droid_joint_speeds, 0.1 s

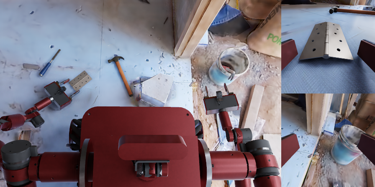R joints 72 -68 -84 -117 16 32 -8, 389 -416 261, 93 1 -37, 11 -96 25, 92. L joints 56 49 19 -54 -55 -49 -7, 460 393 18, 62 -70 -35, -74 -67 0, 92. Camera 21 61 1479, 26 -6 -96, -1 -100 6

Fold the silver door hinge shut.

[0.00, 0.00, 0.00, 0.00, 0.00, 0.00, 0.00, 0.00, 0.00, 0.03, 0.03, 0.08, 0.00, -0.04, -0.03, 0.00]
